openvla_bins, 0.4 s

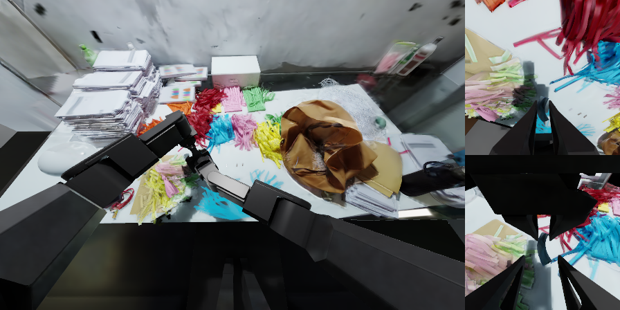R -184 -3 631, -53 -39 76, 80 -52 30, 53. L -208 -42 641, 4 54 84, 81 -51 29, 20. Base. Camera 641, 0 -49 -87

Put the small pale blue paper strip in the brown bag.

126 126 126 130 128 127 138 128 128 128 128 128 128 42 128 128 128
